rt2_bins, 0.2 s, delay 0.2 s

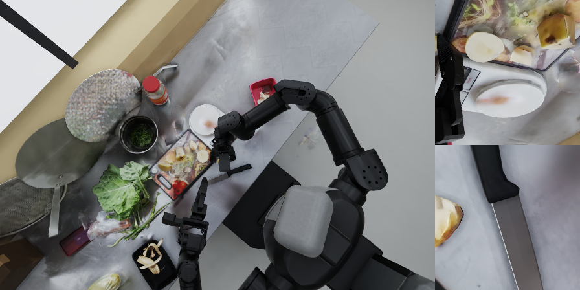R 365 -25 7, -24 25 -94, 72 70 0, 65. L 371 109 158, 45 -70 -55, 15 -55 82, 79. Camera 341 45 1191, 8 -10 -99, -77 -63 0

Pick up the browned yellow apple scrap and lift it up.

0 128 128 129 128 128 128 143 128 128 128 128 128 128 39
